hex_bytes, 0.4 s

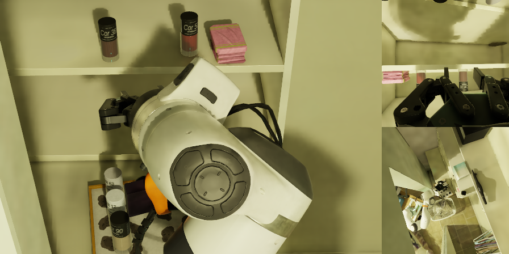R -71 494 675, -25 37 89, -96 -2 -27, 47. Camera 1504, -1 63 77, 100 1 0

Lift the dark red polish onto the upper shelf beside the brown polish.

A0E74E79A850867826751
